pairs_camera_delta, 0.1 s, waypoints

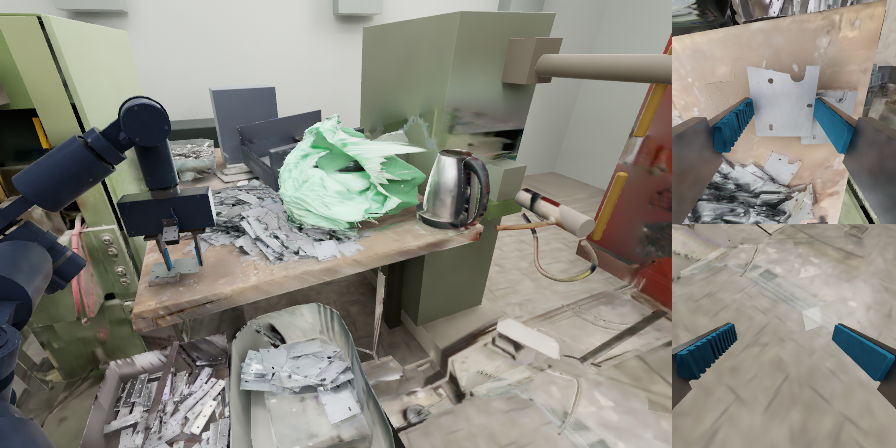R 682 716 581, 44 31 84, 82 25 -52, 92. L -328 82 695, 1 88 47, -97 13 -22, 57. Base. Head 34 28. Camera 443, -1 -88 -48

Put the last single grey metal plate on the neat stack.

R: position x=+0 y=+0 z=+0 rotation rx=-0.2 ry=+0.3 rz=+0.1 grip=-1 | L: position x=-18 y=-3 z=+10 rotation rx=+0.0 ry=-0.6 rz=-0.4 grip=-7 | head pan=-0.3 tilt=+0.0
